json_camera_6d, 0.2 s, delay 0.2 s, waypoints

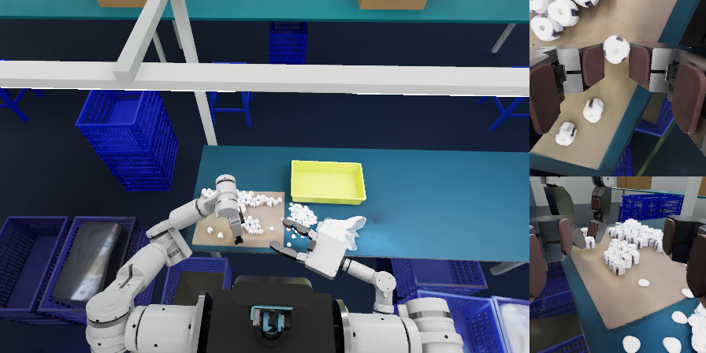R 60 245 1300, -86 -34 37, 49 -71 49, 101. L -128 271 1381, 1 56 83, 28 79 -54, 26. Camera 1332, -1 -55 -83
{"right": {"position": [0.060, 0.245, 1.300], "rotation": [-0.091, -0.609, -0.788, 0.495, -0.715, 0.495], "gripper": 0.101}, "left": {"position": [-0.128, 0.271, 1.381], "rotation": [0.961, -0.233, 0.150, 0.277, 0.794, -0.541], "gripper": 0.026}}

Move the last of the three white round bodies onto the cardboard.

{"right": {"position": [0.060, 0.243, 1.300], "rotation": [-0.087, -0.615, -0.784, 0.497, -0.709, 0.500], "gripper": 0.101}, "left": {"position": [-0.153, 0.282, 1.378], "rotation": [0.953, 0.254, -0.163, -0.301, 0.795, -0.527], "gripper": 0.025}}
